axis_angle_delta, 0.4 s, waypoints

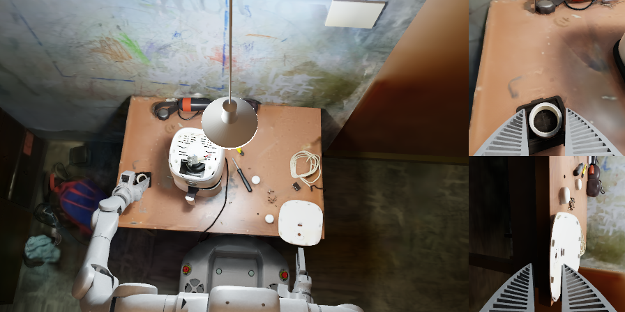R 211 -253 25, 91 -4 -42, 42 -2 91, 39. L 487 444 32, 59 -9 -80, -14 -99 0, 51. Camera 67 34 1616, 33 1 -94, 6 -100 2

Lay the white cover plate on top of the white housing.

right position: 2.7 -0.2 -0.9; rotation: -0.09 -0.29 0.95 0.5; gripper: 4.0
left position: -0.2 0.0 1.3; gripper: 6.8
